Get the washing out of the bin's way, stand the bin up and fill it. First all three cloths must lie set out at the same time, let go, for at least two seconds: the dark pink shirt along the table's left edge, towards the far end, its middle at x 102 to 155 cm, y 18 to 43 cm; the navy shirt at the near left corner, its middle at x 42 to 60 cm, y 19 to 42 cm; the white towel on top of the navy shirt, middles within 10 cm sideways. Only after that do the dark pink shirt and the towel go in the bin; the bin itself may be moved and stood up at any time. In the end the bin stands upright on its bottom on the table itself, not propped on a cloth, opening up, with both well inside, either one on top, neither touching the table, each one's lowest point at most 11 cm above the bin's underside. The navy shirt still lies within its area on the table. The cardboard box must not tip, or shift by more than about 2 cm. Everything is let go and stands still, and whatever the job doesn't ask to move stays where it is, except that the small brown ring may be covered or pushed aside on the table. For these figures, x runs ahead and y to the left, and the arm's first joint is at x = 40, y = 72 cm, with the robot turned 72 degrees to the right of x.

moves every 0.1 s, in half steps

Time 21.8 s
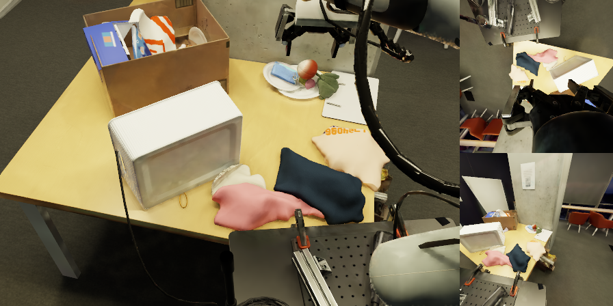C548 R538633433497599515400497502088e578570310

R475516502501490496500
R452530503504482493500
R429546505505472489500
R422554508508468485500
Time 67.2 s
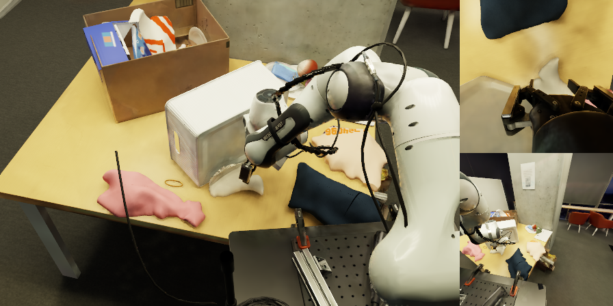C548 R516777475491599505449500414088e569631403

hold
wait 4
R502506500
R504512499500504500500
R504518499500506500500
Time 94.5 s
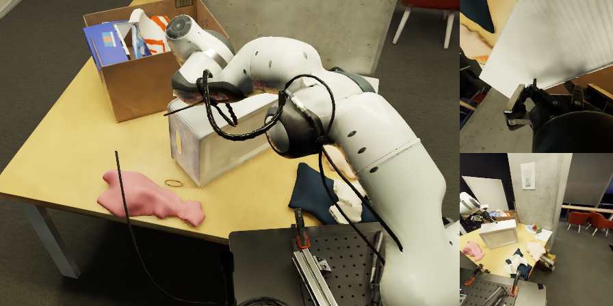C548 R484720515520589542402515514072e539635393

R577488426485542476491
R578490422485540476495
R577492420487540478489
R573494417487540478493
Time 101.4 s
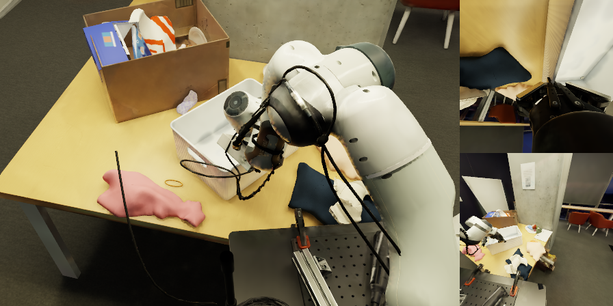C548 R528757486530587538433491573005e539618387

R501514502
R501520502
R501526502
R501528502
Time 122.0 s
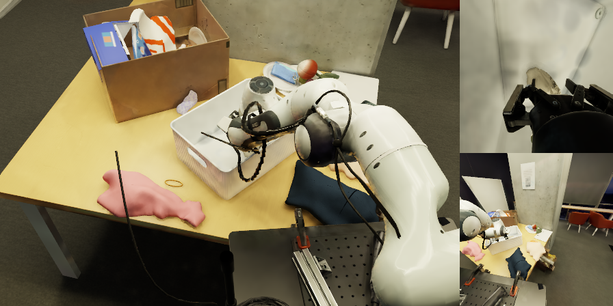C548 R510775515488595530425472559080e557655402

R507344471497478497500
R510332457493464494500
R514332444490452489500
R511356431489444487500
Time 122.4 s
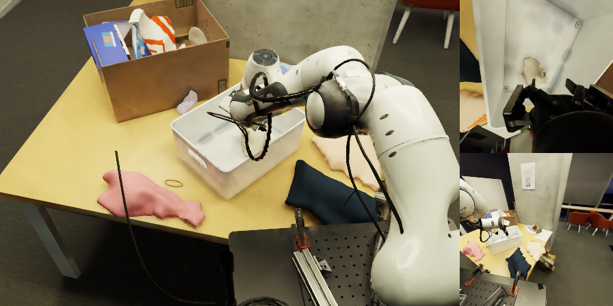C548 R510753515487595528416474548080e561637403

R504376425489440487500
R490404415489438487500
R476424412491438487500
R463442407493438488500
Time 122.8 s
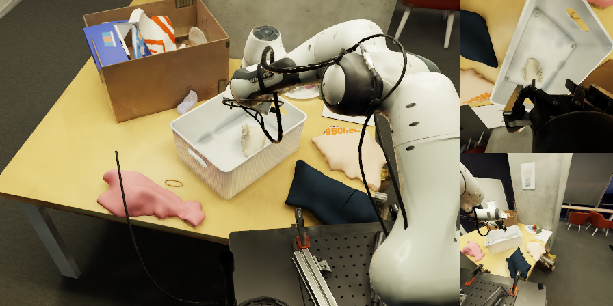C548 R509739509486597521406481528080e565624400

R452452402493438488500
R446464401493440488500
R443470402493442488500
R457476422496454491500
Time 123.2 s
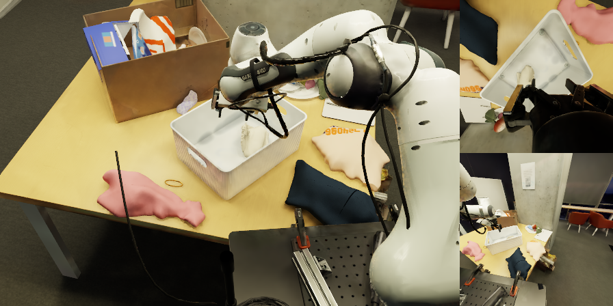C548 R499734496487598513401487500080e564617398

R457480424496454491500
R453482423496454491500
R457484430498458491500
R452482427498456491505
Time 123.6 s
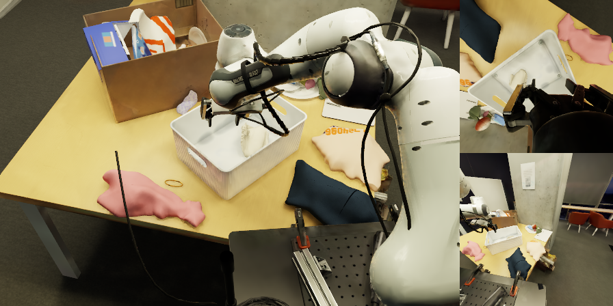C548 R493733488489599509402490483080e562615396

R446482423496454491505
R455482432498458491500
R451482429498456491500
R450482426498452491500
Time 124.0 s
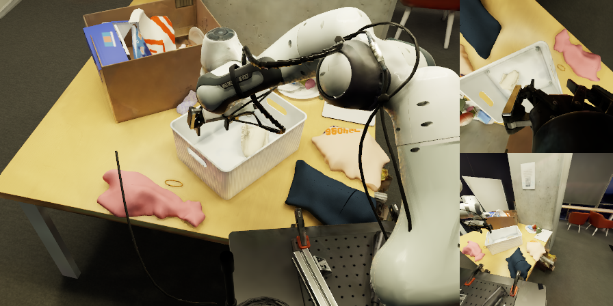C548 R484733478492600505407494464085e559614395

R456484434498458491500
R453488431498456491500
R449496430498452491500
R457496440498458493500
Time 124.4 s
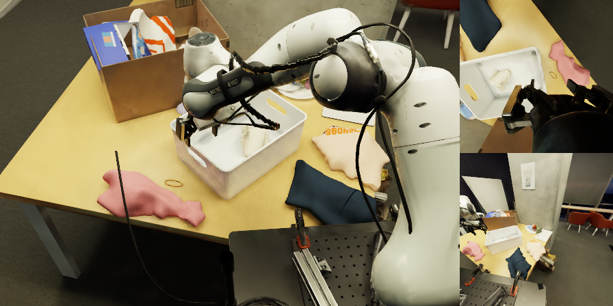C548 R476733469496600502416497447085e555613393

R453510439497456495500
R449522440499452496500
R456526450499458498500
R452542449499456498500
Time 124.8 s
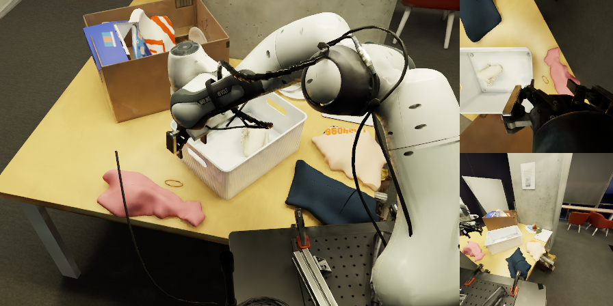C548 R470735461499600500427499432085e552615392

R452554451499456498500
R453556458498458500500
R451564466500460502500
R450562476501462504500
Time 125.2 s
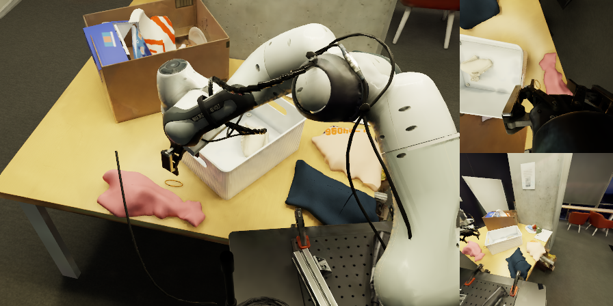C548 R466744454502600499440500420085e548619393

R452560484501466504500
R455554489501470506500
R460542495502474507500
R463534499502478507500
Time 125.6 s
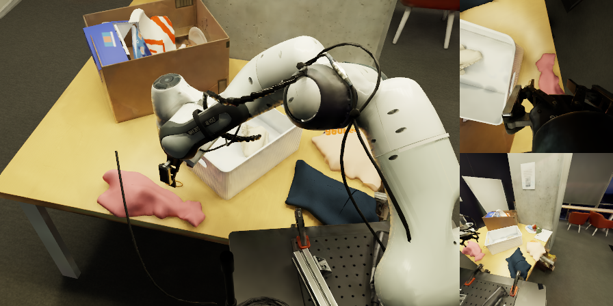C548 R463752451502600498449499414085e545625394

R467526500502480507500
R467522500502482507500
R469520501502484507500
R469518501502484507500
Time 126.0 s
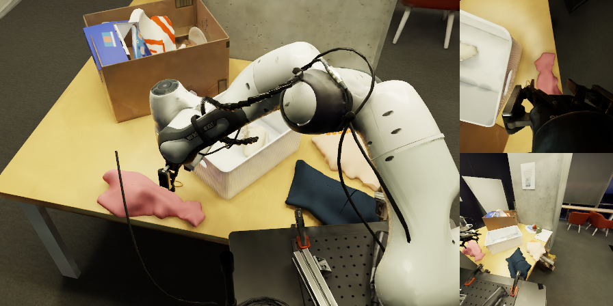C548 R461755450502600498454499411085e544627394

R469518501502486507500
R471518501504486507500
R473514502504488507500
R475510502504488507500
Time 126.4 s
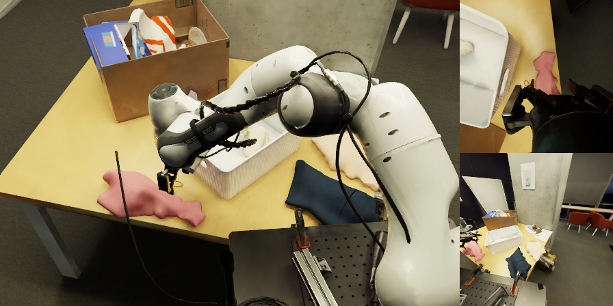C548 R460757449502600498456499410085e543629394

R478504505502490507500
R480502506503490505500
R480500507503492505500
R480500506503492505500
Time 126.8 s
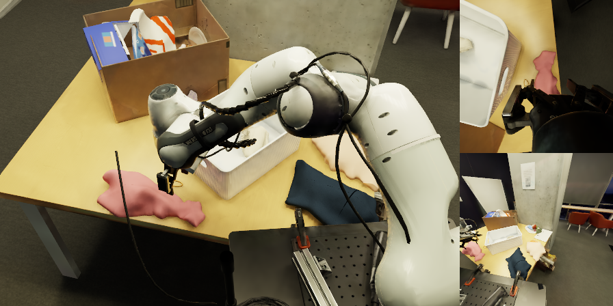C548 R459758449501600498458499409085e543630394

R483502504503494505500
R487502501
R494502501
hold
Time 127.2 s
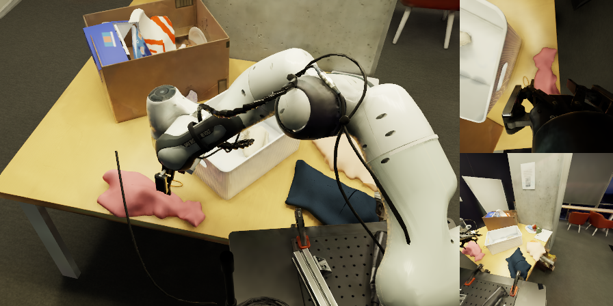C548 R457758450500600500461500408085e542630394

hold
hold
hold
hold
hold
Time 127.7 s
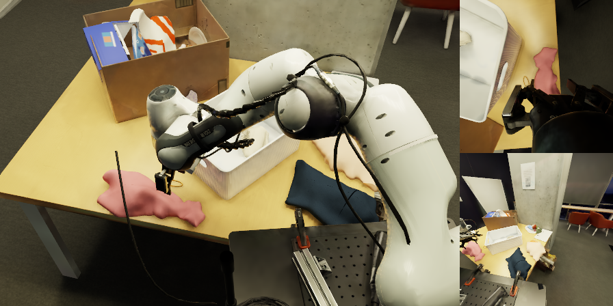C548 R457758450499600500460500408085e542630394

R501530496
R503560495
R503556497
R499572496
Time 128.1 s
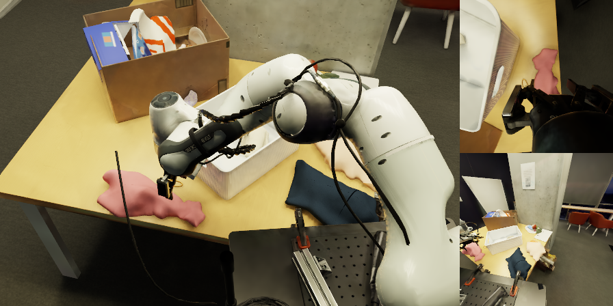C548 R458764449499600499460499408085e541634394

R496580499
R496590501
R495574503
R495578505
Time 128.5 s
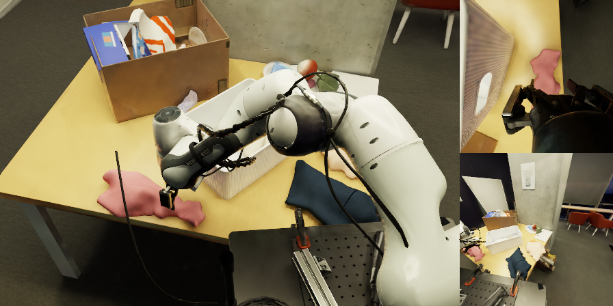C548 R459776448499600499460498408085e539642394

R494582507502502500500
R494578507
R494576507
R492572506
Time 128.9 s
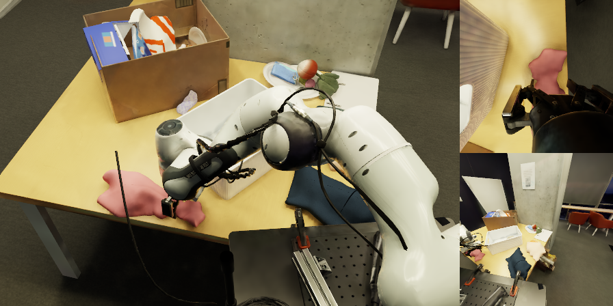C548 R459785448499600499459498409085e538650394

R492550508
R494530509
R494512509
R496502507
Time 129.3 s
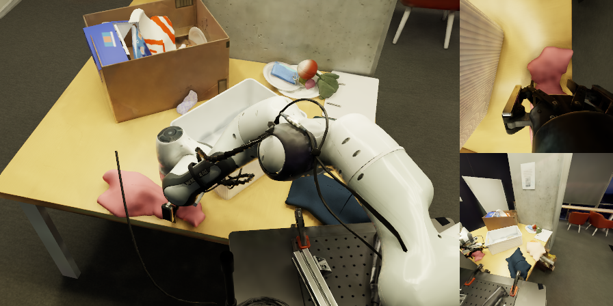C548 R458792448499600499459499409085e536656393

R497500505500500500460
R500502502500500500460
R500504500500500500460
R502506499500500498460
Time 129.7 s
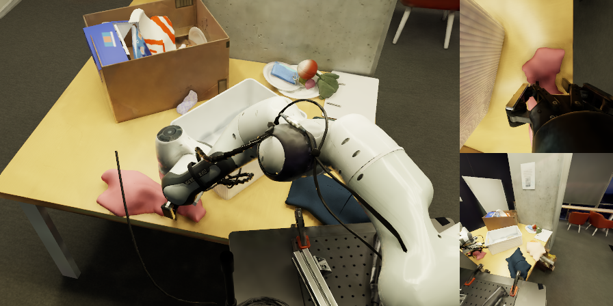C548 R457791449499600500459499409063e536657392

R502504499500500498460
R504504499500500498460
R504502499500500498460
R504502499500500498460
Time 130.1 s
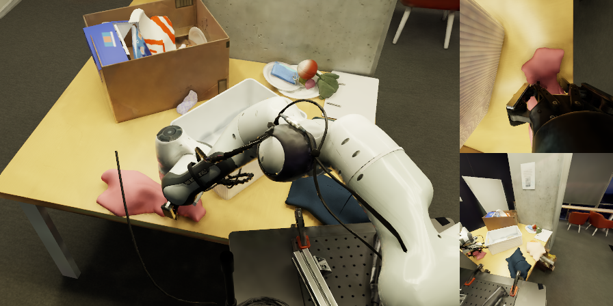C548 R457791449499600500459499409059e536656392

R504502499
R504502499
R504502499
R504502499
R504478499
R504454499
R504410499
R502368499500500500490
R502330499500498502490
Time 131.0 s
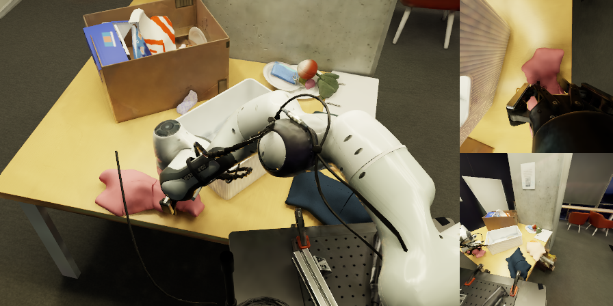C548 R456784451498600501461501408059e537652393

R508356492
R514352485496498501490
R515350481495496503490
R511338480497494505490
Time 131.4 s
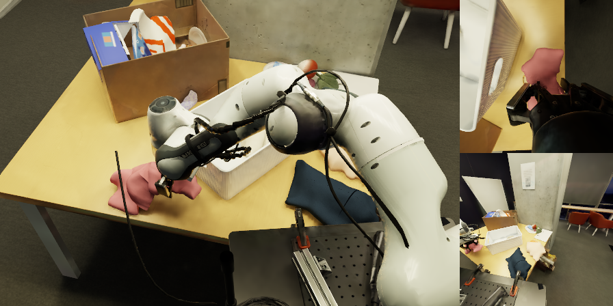C548 R454765453497600503462501407058e539637394

R512322482498490508490
R515362479497492505490
R520360478497488505490
R527358482499484506490
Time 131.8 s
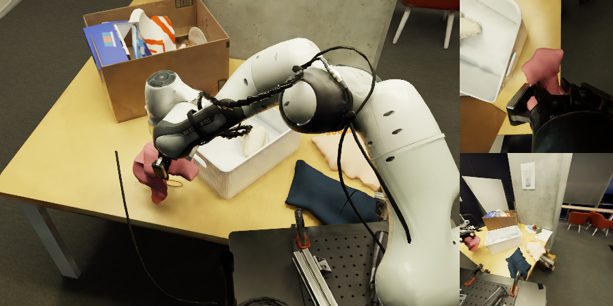C548 R454746455495600504466502406058e544624393

R532342487502480507490
R545326494507476506490
R542366487505480503490
R551366485505478503490
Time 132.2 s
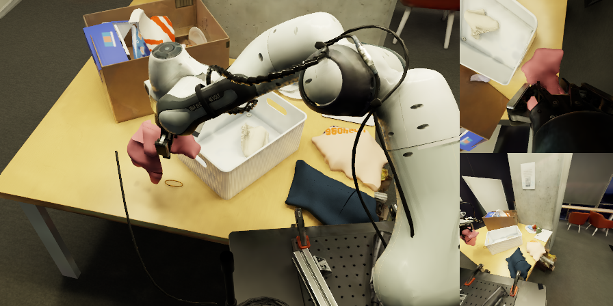C548 R456727458491599508474505404058e551612390

R553370486507476504490
R556358491509472504490
R556366491510476502490
R552380488508478502490
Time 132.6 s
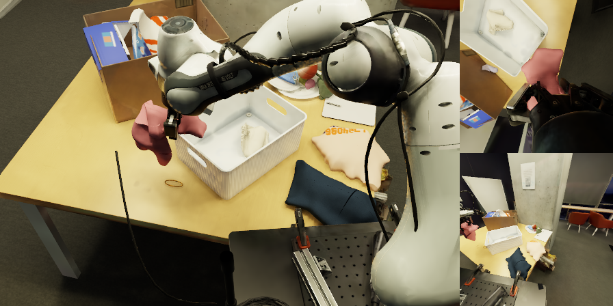C548 R461712461489599511484509402058e557603387

R540418479504484501490
R527450472502490500490
R518474469500494500490
R511482472
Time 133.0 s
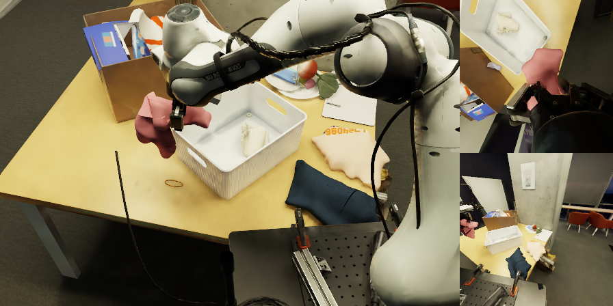C548 R465704461489598513489512401058e560597383

R510482476
R509478480
R508478483
R507482489
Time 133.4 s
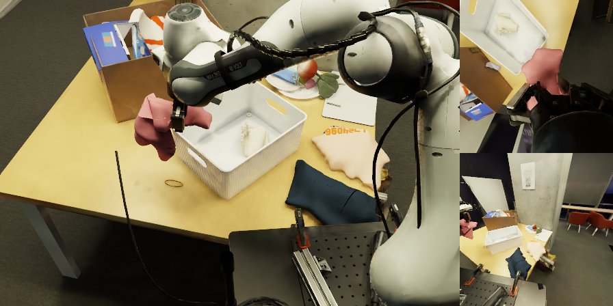C548 R465702458489599512490511401058e561595382

R503490495
hold
R498504501
R495506503
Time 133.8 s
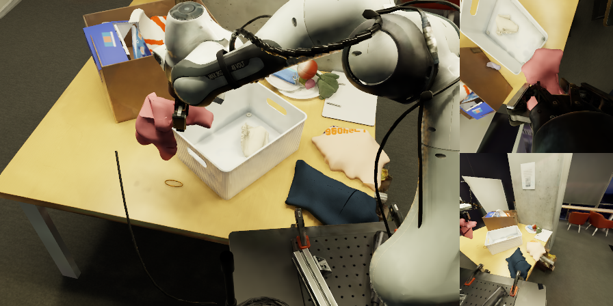C548 R466701457488598513490512401058e561593381

R495504503
R495502503
R495502503
R495502503
R495502503
R495502503
R495502503
R495502503
R495502503
R495502503
R495500503
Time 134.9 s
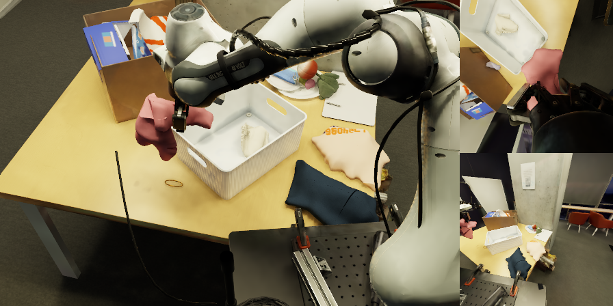C548 R466702458488598513490512401057e562594381

R497500503
hold
hold
hold
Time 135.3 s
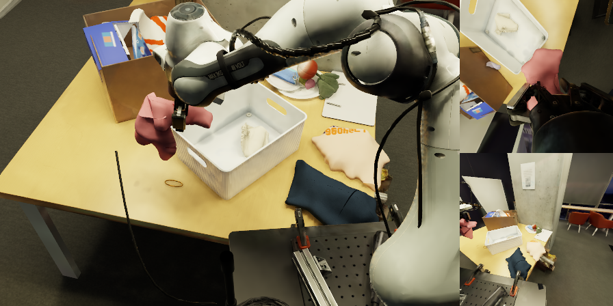C548 R466702458488598513490511401057e561594381

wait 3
R517500523500492498490
R536500546501484496490
R553500568501478494490
R567502582502476492490
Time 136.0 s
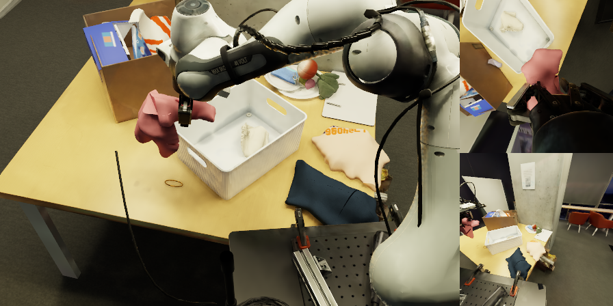C548 R469701464488598513498513401057e563595383

R570502585502476492490
R551504560501482494490
R548504559501482494490
R549502561502480492490
